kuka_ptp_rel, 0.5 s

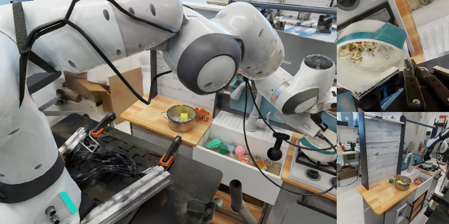R joints -38 79 8 -54 -1 156 -15, 709 -457 82, 37 -14 -92, 38 92 1, 6. Camera -134 -390 663, 69 43 -58, 52 -85 -1

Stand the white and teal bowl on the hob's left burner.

PTP_REL {A1 -0.03, A2 3.09, A3 0.47, A4 4.15, A5 0.09, A6 -1.27, A7 -0.60}
GRIP(0.2)
